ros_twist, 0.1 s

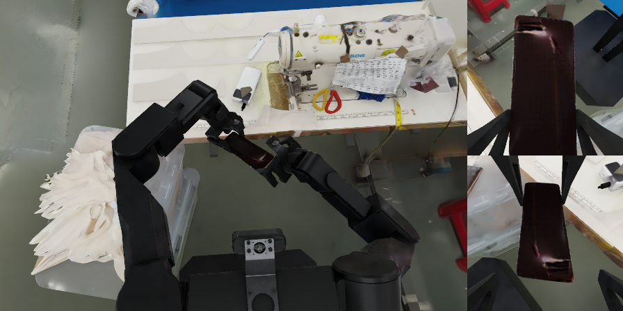R 393 -76 110, 46 54 -71, 76 -65 0, 99. L 471 23 74, -41 -49 -77, -77 64 0, 65. Camera 8 39 1108, 37 -1 -93, -6 -100 -2

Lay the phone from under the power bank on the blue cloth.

right_twist: {linear: {x: 0.017, y: 0.038, z: -0.049}, angular: {x: -0.04, y: -0.01, z: -0.05}}
right_gripper: {position: 0.100}
left_twist: {linear: {x: 0.000, y: 0.000, z: 0.000}, angular: {x: 0.00, y: 0.00, z: 0.00}}
left_gripper: {position: 0.046}
